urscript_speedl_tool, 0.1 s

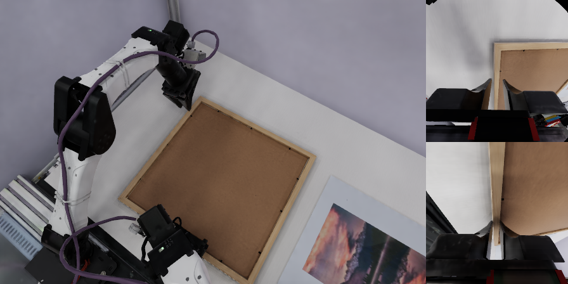R -38 734 66, 2 98 22, 52 -20 83, 17. L -86 695 486, 32 94 10, 84 -23 -49, 31. Camera 756, 0 89 45, 100 0 0

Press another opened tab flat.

speedl(in_tool([0.000, 0.000, 0.000, 0.02, -0.02, 0.00]), a=5) # right
rq_move(255) # right
speedl(in_tool([0.003, -0.010, 0.020, -0.19, 0.01, -0.02]), a=5) # left
rq_move(162) # left
